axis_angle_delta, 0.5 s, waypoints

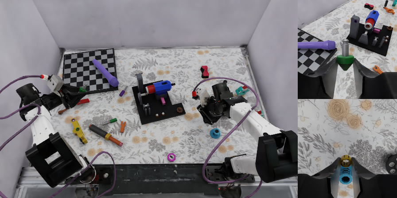R 244 -230 69, 31 32 -89, 72 -69 0, 19. L 299 322 236, 65 -76 -9, -76 -65 1, 29. Camera -181 24 963, 51 2 -86, 0 -100 -2

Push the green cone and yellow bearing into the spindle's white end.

right position: 0.6 0.1 1.2; rotation: 0.31 -0.95 0.00 1.4; gripper: 0.4
left position: 0.0 0.0 0.0; rotation: -0.58 0.82 0.01 0.1; gripper: 1.5
